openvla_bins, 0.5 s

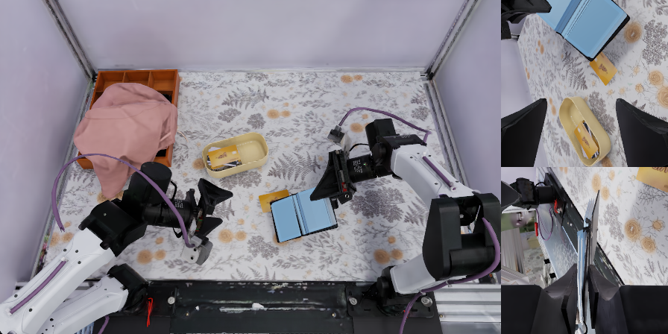R 154 65 892, -89 24 39, 44 23 87, 10. L -60 93 822, 90 17 41, -34 85 39, 69. Camera 964, -2 -50 -87

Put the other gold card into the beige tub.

149 130 171 103 130 104 0 140 116 145 97 74 112 222
